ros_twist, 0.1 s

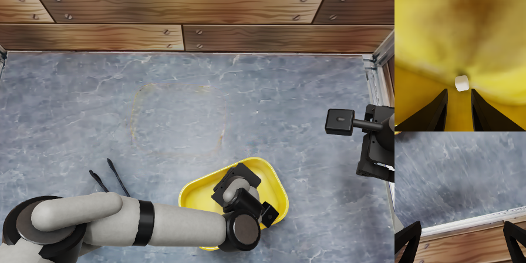R 423 -333 207, -1 0 -100, 96 -27 -1, 89. L 375 -71 44, 25 19 -95, -78 62 -9, 25. Camera 254 -24 777, 33 4 -94, 4 -100 -3

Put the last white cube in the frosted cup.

right_twist: {linear: {x: 0.000, y: 0.000, z: 0.000}, angular: {x: 0.00, y: 0.00, z: 0.00}}
right_gripper: {position: 0.089}
left_twist: {linear: {x: 0.006, y: -0.002, z: -0.048}, angular: {x: 0.00, y: -0.01, z: 0.02}}
left_gripper: {position: 0.027}
